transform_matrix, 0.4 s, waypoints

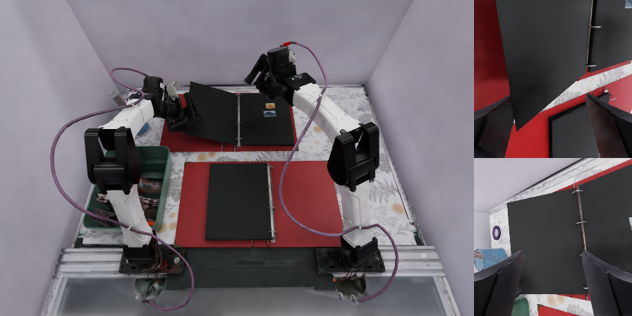R 555 -28 224, 80 30 -52, -11 -78 -62, 66. L 469 204 113, 45 -51 -73, 0 -82 57, 80. Camera -128 21 852, 52 2 -86, 0 -100 -2
right matrix: 0.589 -0.106 0.801 0.555 -0.550 -0.779 0.301 -0.028 0.592 -0.618 -0.517 0.224; gripper: 0.066
left matrix: 0.894 -0.001 0.449 0.469 0.257 -0.819 -0.513 0.204 0.368 0.574 -0.732 0.113; gripper: 0.080

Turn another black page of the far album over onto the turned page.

right matrix: 0.855 -0.055 0.515 0.522 -0.167 -0.971 0.173 -0.122 0.490 -0.233 -0.840 0.123; gripper: 0.087
left matrix: 0.949 -0.013 0.316 0.458 0.118 -0.912 -0.392 0.249 0.293 0.409 -0.864 0.054
